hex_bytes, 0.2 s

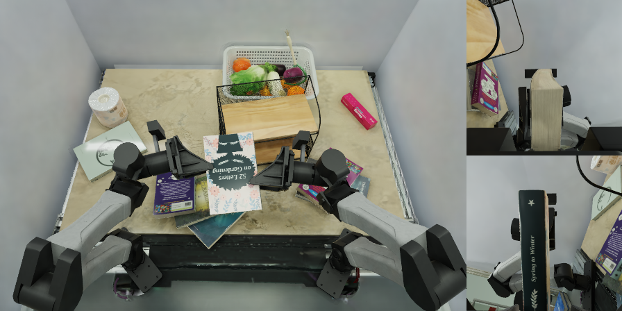R 56 697 304, -99 -3 12, 1 97 26, 60. L -58 677 338, 97 -6 24, 1 -96 -28, 21. Camera 939, 0 87 49, 100 -1 0

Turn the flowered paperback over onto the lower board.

80C7F28058077F08032FD800800800800800800FFF
